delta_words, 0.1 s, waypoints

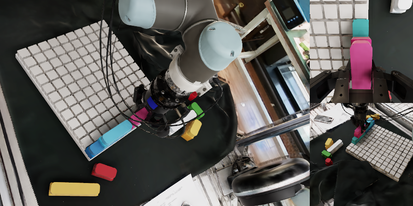R 256 666 285, 0 100 0, 65 0 -76, 32. Camera 768, 37 83 42, 91 -41 0

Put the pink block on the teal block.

R down 10 tipaway 0 close 32
